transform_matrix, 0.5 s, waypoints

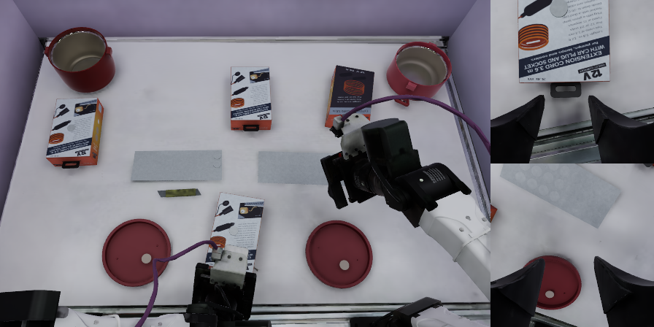R 281 -194 128, 50 24 -83, 42 -91 -1, 62. L 104 48 43, 76 -15 -63, -20 -98 0, 59. Camera -2 28 854, 42 -3 -91, -3 -100 2
right matrix: 0.755 0.422 0.503 0.281 0.346 -0.907 0.241 -0.194 0.557 -0.008 -0.830 0.128; gripper: 0.062
left matrix: 0.621 -0.199 0.758 0.104 -0.127 -0.980 -0.153 0.048 0.774 -0.001 -0.633 0.043; gripper: 0.059

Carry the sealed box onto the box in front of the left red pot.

right matrix: 0.752 0.422 0.506 0.281 0.345 -0.907 0.243 -0.195 0.561 -0.008 -0.828 0.128
left matrix: 0.615 -0.198 0.763 0.114 -0.128 -0.980 -0.151 0.046 0.778 -0.005 -0.628 0.024; gripper: 0.053
